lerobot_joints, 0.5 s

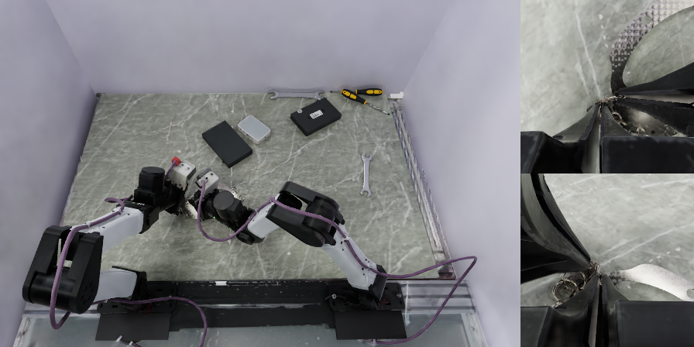R joints 61 132 63 57 9 12, 288 186 21, 59 77 -22, 76 -63 -17, 4. L joints -12 75 24 6 11 15, 289 216 31, 64 -34 -68, -51 -86 -5, 3. Camera -175 7 957, 51 -3 -86, -1 -100 3
{"right_j1.pos": 61.3, "right_j2.pos": 132.3, "right_j3.pos": 62.6, "right_j4.pos": 56.8, "right_j5.pos": 8.5, "right_j6.pos": 11.9, "right_grip.pos": 4, "left_j1.pos": -12.2, "left_j2.pos": 74.6, "left_j3.pos": 23.6, "left_j4.pos": 6.2, "left_j5.pos": 11.0, "left_j6.pos": 14.8, "left_grip.pos": 4}

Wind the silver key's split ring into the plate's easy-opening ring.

{"right_j1.pos": 61.5, "right_j2.pos": 130.0, "right_j3.pos": 64.2, "right_j4.pos": 47.5, "right_j5.pos": 13.6, "right_j6.pos": 25.7, "right_grip.pos": 0, "left_j1.pos": -2.5, "left_j2.pos": 77.7, "left_j3.pos": 15.2, "left_j4.pos": 26.6, "left_j5.pos": 30.4, "left_j6.pos": 20.5, "left_grip.pos": 0}
